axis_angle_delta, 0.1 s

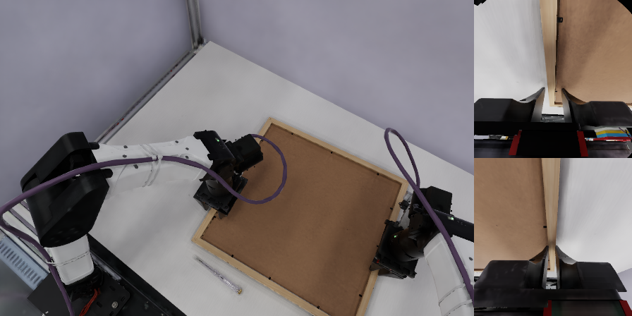R 398 -220 25, 5 0 -100, 6 -100 0, 15. L 298 168 25, 5 1 -100, 8 -100 0, 40. Camera 137 -6 756, 37 26 -89, 57 -82 0

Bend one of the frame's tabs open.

right position: -0.7 -0.2 -1.9; rotation: -0.34 0.94 0.03 2.5; gripper: 0.0
left position: -0.4 0.1 -0.3; rotation: 0.39 0.88 -0.26 1.4; gripper: 4.0
